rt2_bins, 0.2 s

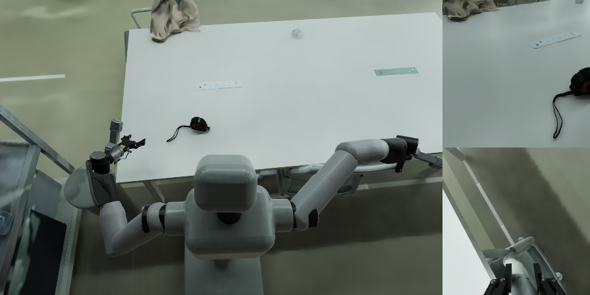R 285 -842 137, 1 -43 -90, -86 46 -23, 25. L 468 423 146, 76 -32 -57, -38 -93 1, 70. Camera -191 42 1243, 48 -3 -88, -3 -100 2

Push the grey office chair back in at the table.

0 130 130 128 128 128 128 168 128 128 128 128 128 128 0
